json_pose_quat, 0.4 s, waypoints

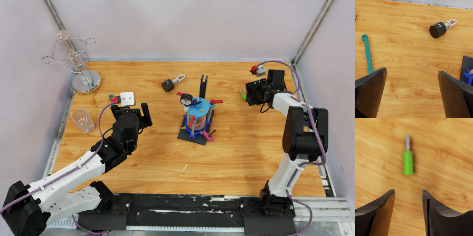R 467 -303 64, 68 23 -70, 34 -94 1, 39. L 301 180 220, 98 3 -21, 5 -100 8, 69. Camera -163 7 962, 50 3 -86, 2 -100 -2
{"right": {"position": [0.467, -0.303, 0.064], "rotation": [0.061, -0.907, -0.159, -0.384], "gripper": 0.039}, "left": {"position": [0.301, 0.180, 0.220], "rotation": [0.016, 0.778, 0.045, 0.626], "gripper": 0.069}}

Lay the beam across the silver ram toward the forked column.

{"right": {"position": [0.480, -0.297, 0.052], "rotation": [0.070, -0.909, -0.165, -0.376]}, "left": {"position": [0.312, 0.228, 0.172], "rotation": [0.066, 0.880, 0.108, 0.457]}}
